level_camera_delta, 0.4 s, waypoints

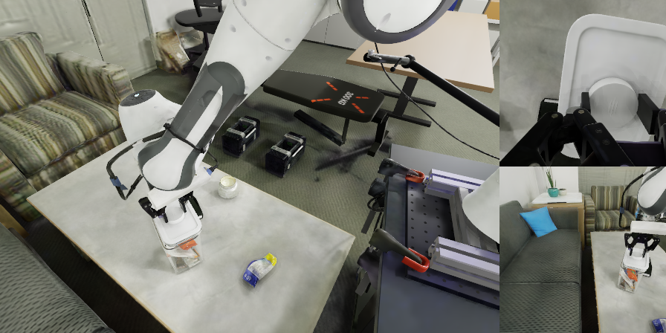R -204 577 458, 2 100 -1, -78 1 -62, 50. Camera 777, 0 66 75, 100 0 0

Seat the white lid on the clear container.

R490529502501500503460
